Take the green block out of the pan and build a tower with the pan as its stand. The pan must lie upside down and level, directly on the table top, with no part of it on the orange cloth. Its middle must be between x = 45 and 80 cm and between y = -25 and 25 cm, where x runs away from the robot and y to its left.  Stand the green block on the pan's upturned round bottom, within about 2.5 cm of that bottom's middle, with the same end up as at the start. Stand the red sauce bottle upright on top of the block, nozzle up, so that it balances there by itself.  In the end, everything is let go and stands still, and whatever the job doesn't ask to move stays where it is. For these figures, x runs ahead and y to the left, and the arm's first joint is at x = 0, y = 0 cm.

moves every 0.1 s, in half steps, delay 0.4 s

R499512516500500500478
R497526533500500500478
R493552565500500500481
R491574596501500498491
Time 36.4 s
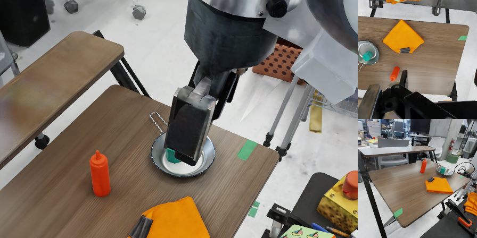C545 R503590336486599508458501409088e623522286

R491598628499498496500
R489612644498498493500
R487618652497498490500
R483620655497498490500
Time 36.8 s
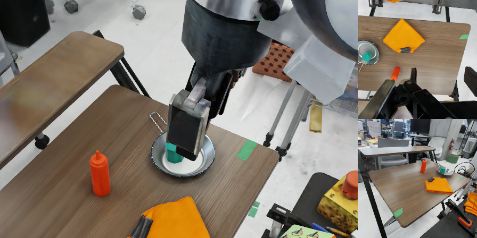C545 R502594340485599507457500410066e620521287

R481618656498496489500
R476612659499496489500
R473610662499496491500
R472612664499496491500
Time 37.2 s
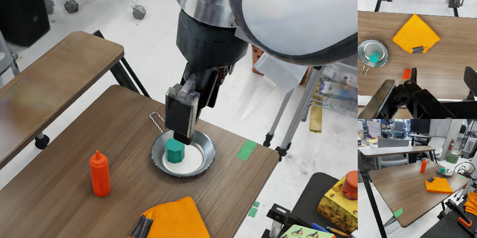C545 R501610359487599505456499410066e609517295

R472614664497496490500
R470614663497498490500
R467618660496498492500
R465620659494498494500
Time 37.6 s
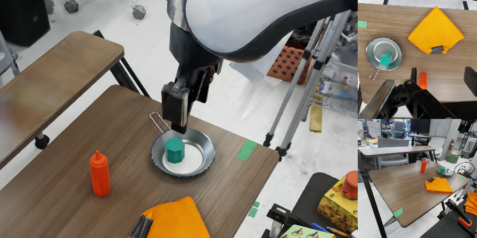C545 R500626377491600504456499410066e593516307

R466632645494498494500
R467644635495498496500
R470650606
R473652580
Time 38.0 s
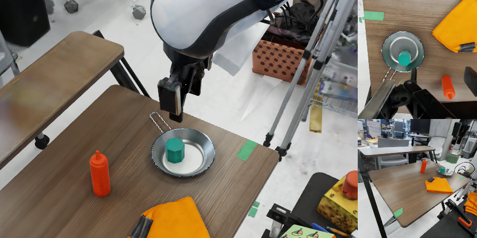C545 R499645402497600503456501410066e574523325

R476624551
R476596532
R478552522
R480518516
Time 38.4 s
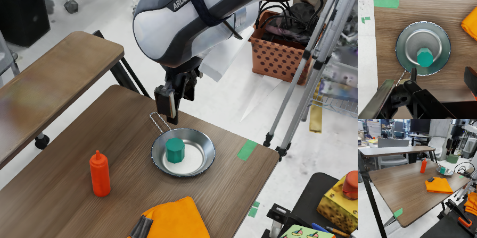C545 R497666418500600501456500410066e560536340

R485498514
R488490511
R490492509
R494494504
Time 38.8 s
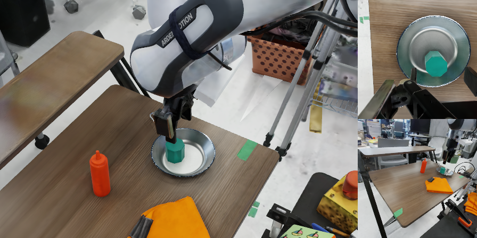C545 R496682422501600500456501410066e553546347

hold
hold
hold
hold
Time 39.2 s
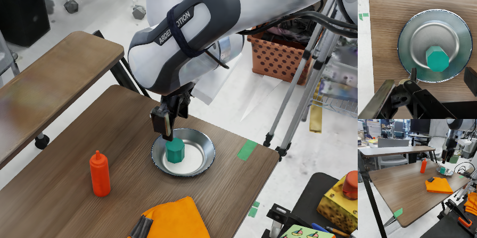C545 R494681424499600501456500410066e553547348

hold
hold
hold
R503516499
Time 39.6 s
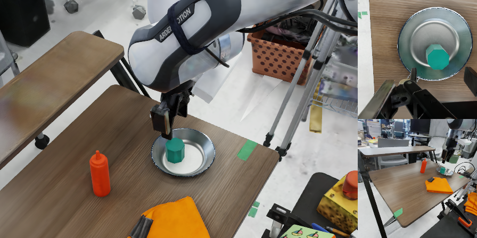C545 R494681424498600500457500410066e553547348

R501530496
R501552496501504498500
R499566497
R495568503
R491564508
R489550509
R488540511503504503500
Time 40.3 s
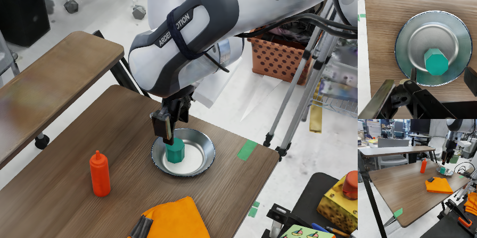C545 R495685423500600499456499410066e552548349

R488528511503504503500
R488522511503504503500
R490514511506504502500
R492508512506502502500
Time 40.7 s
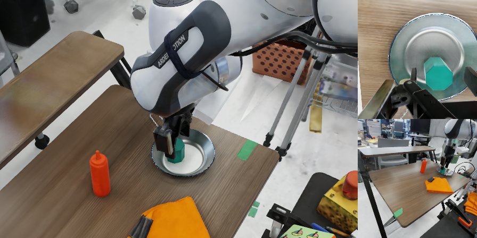C545 R495694422500600498456499410066e550553351

R492506510506502502500
R492504510
R492504510
R493504508
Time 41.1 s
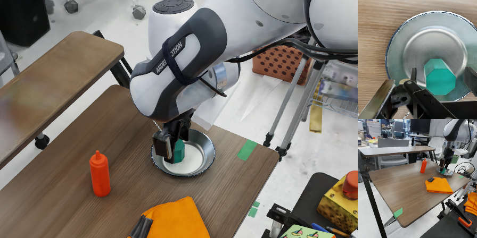C545 R495697422500600498456498410066e549555352

R494504506
R497502503
hold
hold
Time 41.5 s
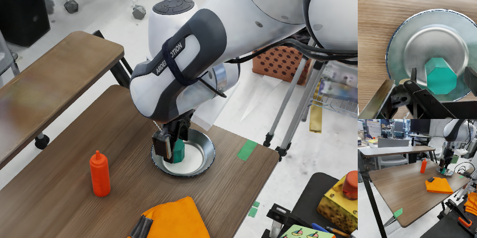C545 R495697422500600499456499410066e549555352

hold
hold
hold
hold
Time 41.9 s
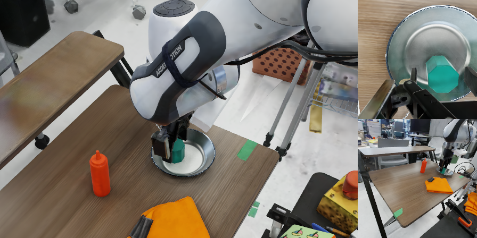C545 R494697423499600500455499411066e549556352

R502500501500500500460
R502500501500500500460
R502500501500500500460
R502500501500500500460
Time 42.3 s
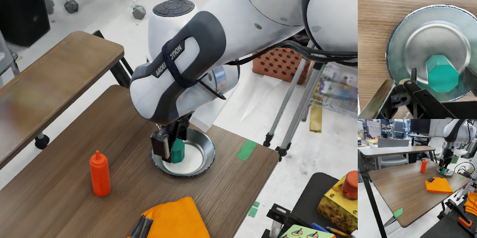C545 R494697423499600500455499411066e549556352

R502500501500500500460
R502500501500500500463
R502500501500500500463
R502500501500500500463
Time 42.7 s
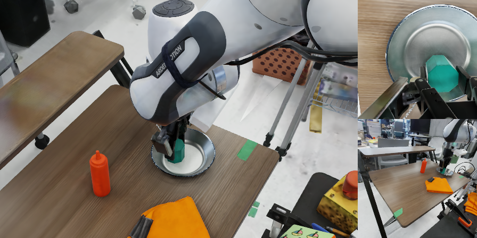C545 R494697423499600500455500411040e549556352

hold
hold
hold
hold
